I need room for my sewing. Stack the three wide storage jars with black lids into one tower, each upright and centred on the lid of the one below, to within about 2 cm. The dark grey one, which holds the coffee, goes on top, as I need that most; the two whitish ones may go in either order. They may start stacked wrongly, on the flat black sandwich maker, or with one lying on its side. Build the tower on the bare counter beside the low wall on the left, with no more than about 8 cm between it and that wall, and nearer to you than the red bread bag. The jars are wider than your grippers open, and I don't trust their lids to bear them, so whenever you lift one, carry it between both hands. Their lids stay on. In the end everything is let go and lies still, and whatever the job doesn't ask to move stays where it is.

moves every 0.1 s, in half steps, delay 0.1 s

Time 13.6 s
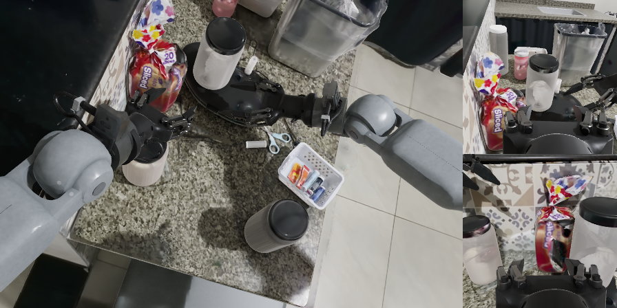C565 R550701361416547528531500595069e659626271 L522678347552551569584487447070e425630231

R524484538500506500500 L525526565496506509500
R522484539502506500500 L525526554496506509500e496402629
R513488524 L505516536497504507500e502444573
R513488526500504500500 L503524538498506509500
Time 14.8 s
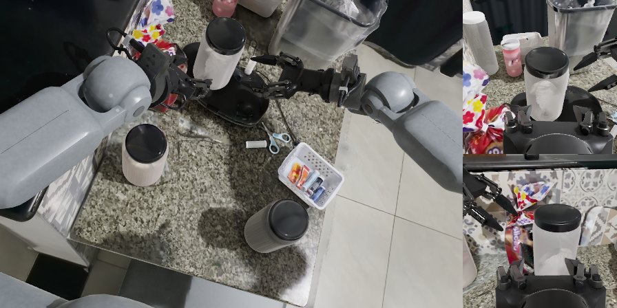C565 R558696376419547534539500592069e657624274 L532692370552562559577497436070e432636263

R507492513 L501508514e502486520
R506492511 L500506512500502502500e498478521
R504492511 L494506513
R505492513500502500500 L496508513498502502500
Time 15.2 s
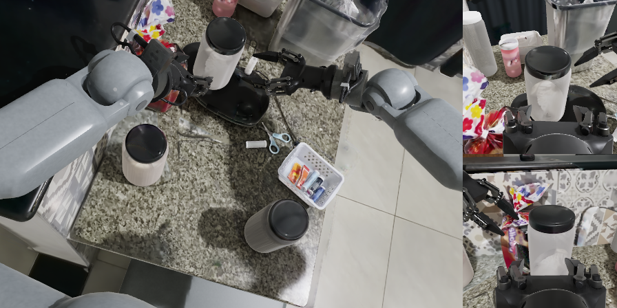C565 R559696378419547535539500592069e656624274 L532694373552563558575499434070e433635266

R507492513 L498506513501504504500
R507492513500504500500 L500506512e503488518
R507494513 L500506510e501482516
R503494507 L495502507
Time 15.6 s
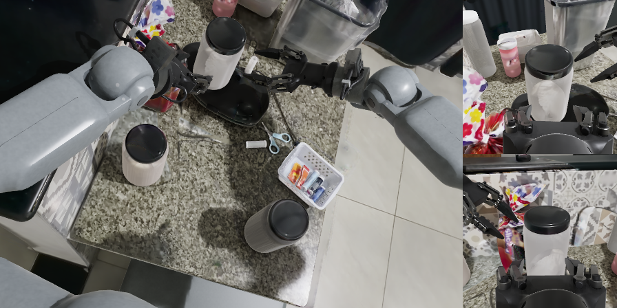C565 R560695380419547536541500591069e655624275 L532695374552564557574500433070e433635268

R501494504 L495500505
R501496504 L496498503
R501496504
R501496504
R502496502
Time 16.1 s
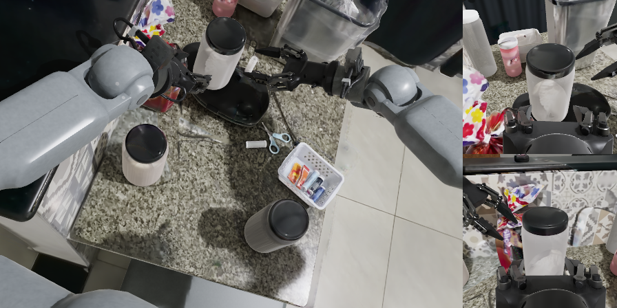C565 R560695380420547536541500591069e655624275 L532695375552564557574500433070e433633269

hold
hold
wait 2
R487502509 L513502516498500502500
R475502517 L528502529
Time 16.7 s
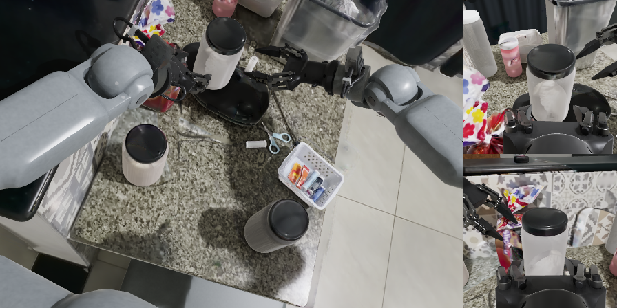C565 R560695381420547537541500591069e654624275 L532695376551565557574500433070e435634270

R463502517 L535500534
R458502516 L528502531e525508534
R463502509500498502500 L525500522500502498500e516494530
R464500503 L523498514
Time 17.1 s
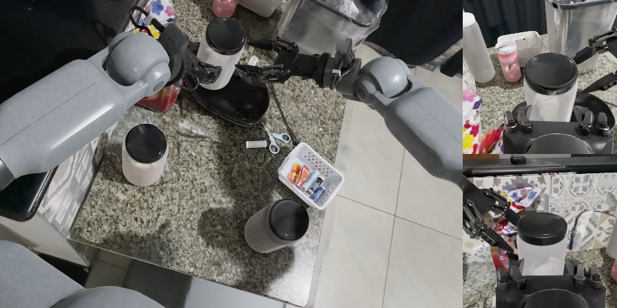C565 R554694384420547537541500591069e650625278 L538695381551564557574500433070e439638275

R461498489501496504500 L527496501501502496500
R458494482501494504500 L533490492501502494500
R459494477499494504500 L533490490501504494500e500486512
R461482477499492504500 L530478486501504494500e496476513
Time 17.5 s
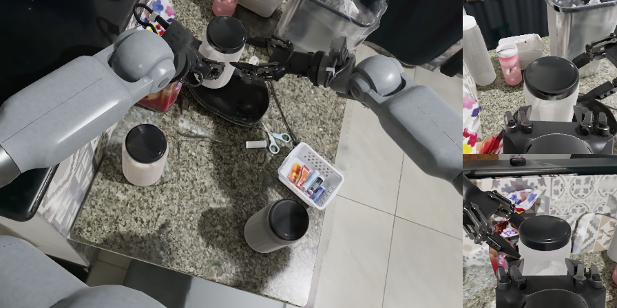C565 R552694386420546538542499591070e648625278 L539695384551564558575500434071e440637277

R460468473499492506500 L530468484501506494500
R460454463501492504500 L530454474503506493500
R462448452501492504500 L527446462503506493500
R464460460501492504500e519494490 L529458470503506493500
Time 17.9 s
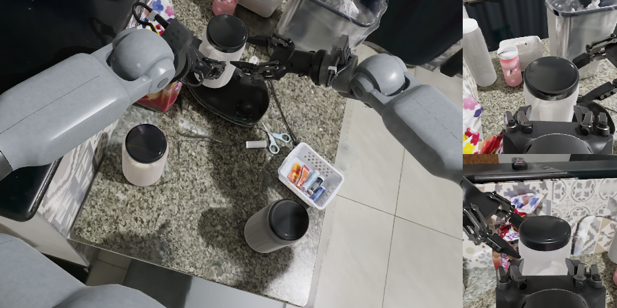C565 R551689382420547537542499591070e651623278 L539690381551563559575500434071e438633277

R466478472499492504500 L533476481501506494500e499490504
R463490479499492506500 L532488486499506494500e502494508
R463492479501492506500 L530488488501506494500
R463490479501492504500 L530486488501506494500
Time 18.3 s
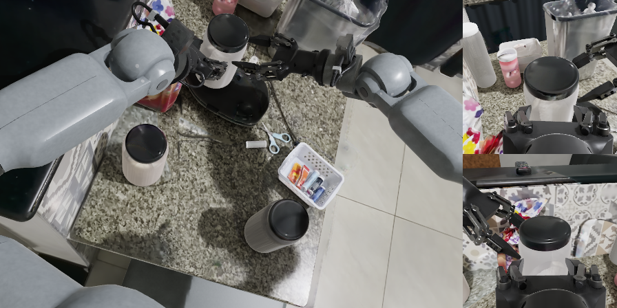C565 R552688382420547537541500591070e653622276 L539689380551563558575500434071e436630277

R463490479501492504500 L530486488501506494500
R463490479501492504500 L530486488501506494500
R463490479501492504500 L530486488501506494500
R462478462499492504500 L527476472501506494500
R460468449499492504500 L525464459503504493500
R458456431498492502500 L521454441505504493500
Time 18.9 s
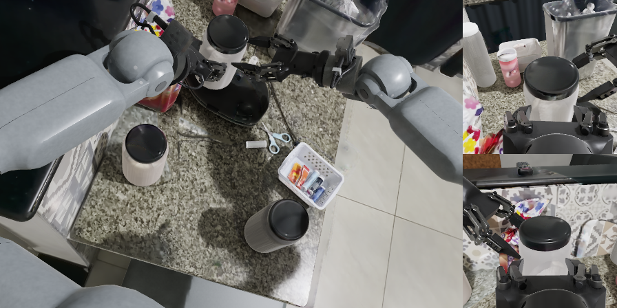C565 R551686379419547536541500591070e656621275 L538687377551563559576500435071e434628274

R458452418498492502500 L519450429504506491500
R460458428501492504500 L521458439502506491500
R458458429501492504500 L517458440501506494500
R450454422499492504500 L510454433501506494500
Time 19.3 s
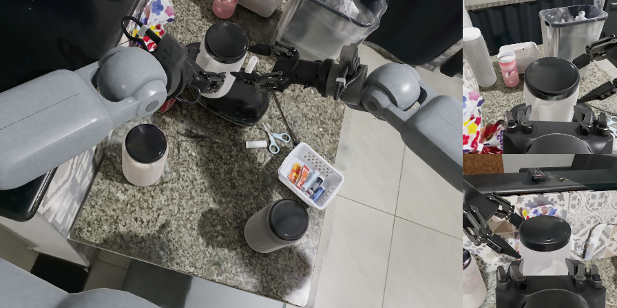C565 R549681370420548536541500591070e662618271 L536681368551561560576500435071e429621268

R450450422499492504500 L508450433503506493500
R441446416499490504500 L498446427501504494500
R431438405499490504500 L486438419
R428440412499490504500 L482440426500504498500
